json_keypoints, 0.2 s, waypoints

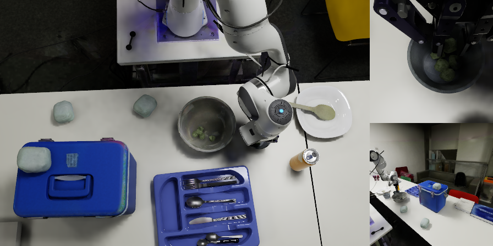R 501 259 52, -2 1 -100, -35 -94 0, 25. Camera 789 0 1248, -28 0 -96, 1 100 -1
{"arm": {"points": [503.6, 257.9, 172.3, 508.8, 280.0, 52.3, 492.8, 237.4, 52.3]}}

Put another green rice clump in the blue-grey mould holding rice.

{"arm": {"points": [508.5, 263.5, 169.5, 517.4, 288.1, 49.5, 498.5, 239.0, 49.5]}}
